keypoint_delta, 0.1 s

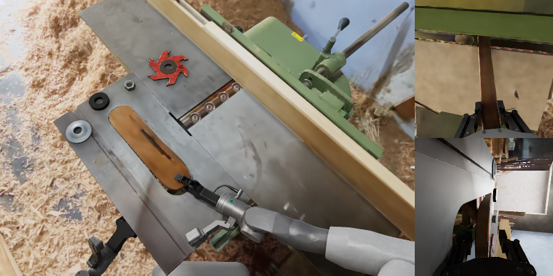R -63 840 250, -82 22 52, -19 -97 12, 41. L -222 1024 187, 58 -17 80, 78 -18 -61, 24. Camera 878, 2 91 42, 100 -2 0

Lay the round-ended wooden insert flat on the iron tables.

R493504505493460506509540496 L500500500481504515519496485
